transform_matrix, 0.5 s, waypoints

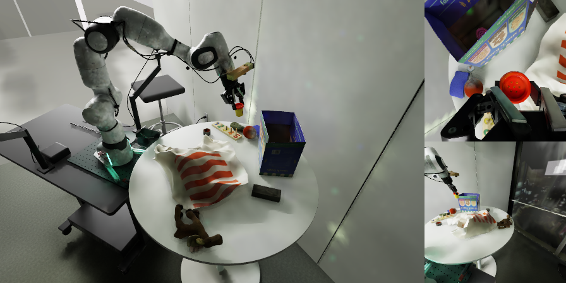R 543 341 281, 40 0 -92, -30 -95 -13, 50. Camera 941 -609 857, -39 68 -62, 87 50 0
matrix: 0.868 -0.295 0.400 0.543 -0.323 -0.946 0.002 0.341 0.378 -0.131 -0.917 0.281; gripper: 0.050

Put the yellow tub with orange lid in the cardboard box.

matrix: 0.910 -0.092 0.405 0.744 -0.126 -0.990 0.058 0.375 0.395 -0.104 -0.913 0.307; gripper: 0.011
